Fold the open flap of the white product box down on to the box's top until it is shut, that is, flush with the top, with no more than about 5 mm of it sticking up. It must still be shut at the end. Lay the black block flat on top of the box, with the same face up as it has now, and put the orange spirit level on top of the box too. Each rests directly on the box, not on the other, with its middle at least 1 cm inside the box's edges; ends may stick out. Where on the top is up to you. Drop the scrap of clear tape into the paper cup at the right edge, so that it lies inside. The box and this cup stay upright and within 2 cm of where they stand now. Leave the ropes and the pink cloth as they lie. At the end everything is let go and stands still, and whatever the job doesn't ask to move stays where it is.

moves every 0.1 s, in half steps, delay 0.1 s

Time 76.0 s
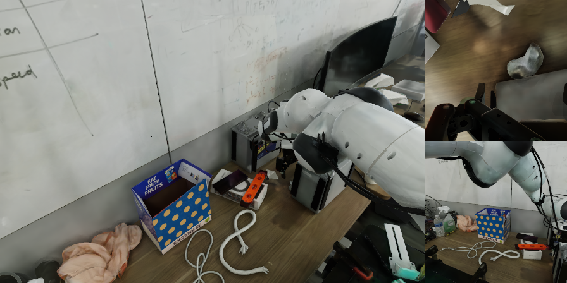C536 R579707463510598481590499543088e566583370

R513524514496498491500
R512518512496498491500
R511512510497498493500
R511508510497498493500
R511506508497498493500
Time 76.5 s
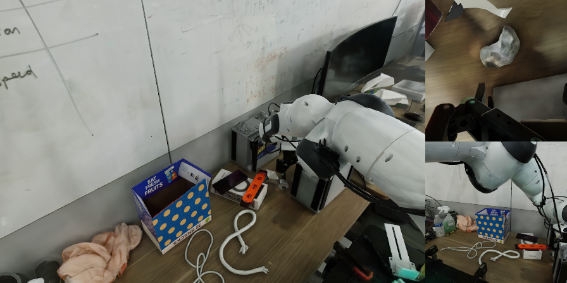C536 R580709463510598480590499543088e568587371

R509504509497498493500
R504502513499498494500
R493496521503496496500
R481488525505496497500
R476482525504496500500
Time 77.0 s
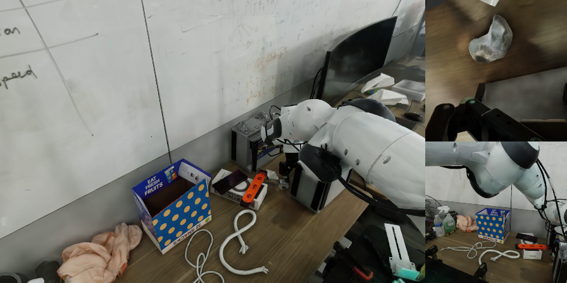C536 R584712462513596477591497542088e570591371

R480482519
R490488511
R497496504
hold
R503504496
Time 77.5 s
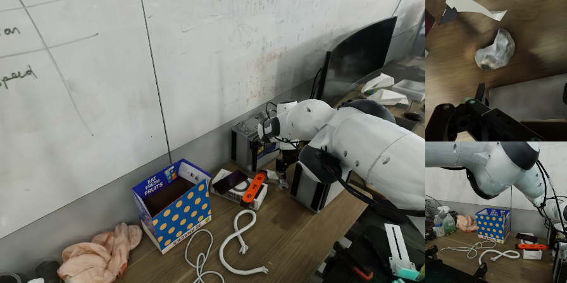C536 R581710465514597479590497544088e570591371

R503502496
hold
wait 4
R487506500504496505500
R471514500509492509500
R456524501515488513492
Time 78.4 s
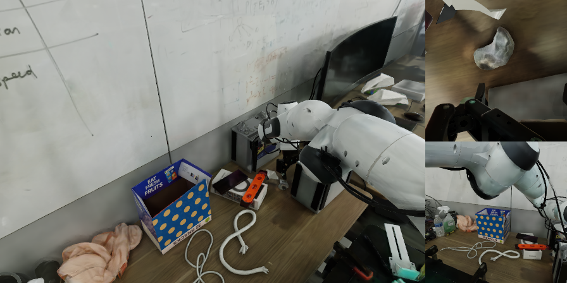C536 R581710465514597479590496544088e570592371

R444528498518486518492
R446528495513488518493
R454526493510490517500
R469514495507492514500
R479514497505494511500
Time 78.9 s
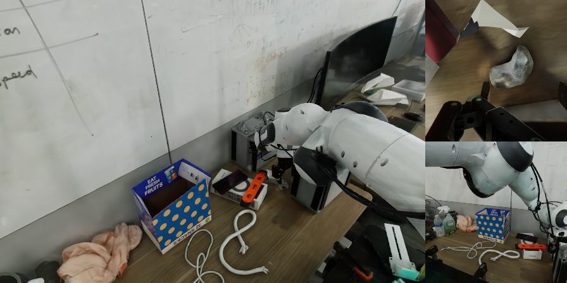C536 R574717465510599487587497549079e566591370

R484514499504496509500
R484518499504496509500
R485516501503496507500
R487520502503496507500
R488524503503496507500
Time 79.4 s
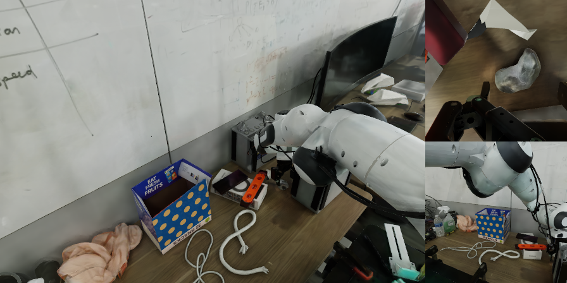C536 R573719464509599488587498549079e566592370

R489528505503496507500e517516503
R488530508503496507500e521520503
R490526511505496506500
R494518514504498505500
R494512514506498504500
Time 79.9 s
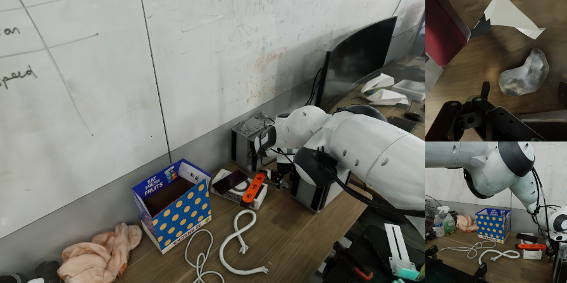C536 R573722463507599487587500550079e567593370

R492508515506498504500
R491508513505498502500
R490508511
R493508508
R496506506
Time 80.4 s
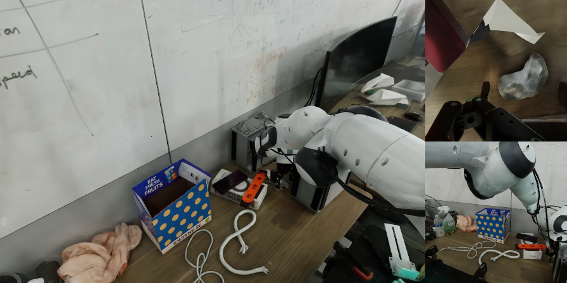C536 R572723464507599489587500550079e568594370

R500504504
hold
hold
hold
hold
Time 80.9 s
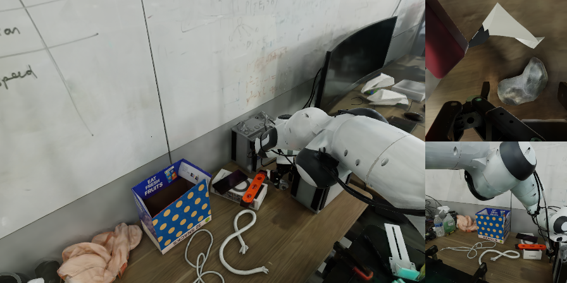C536 R572723465506599490586500550079e569595370

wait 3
R499502498498500501490
R499502498498500501490
R499502498498500501484
R499502498498500501492
R499500498498500501484
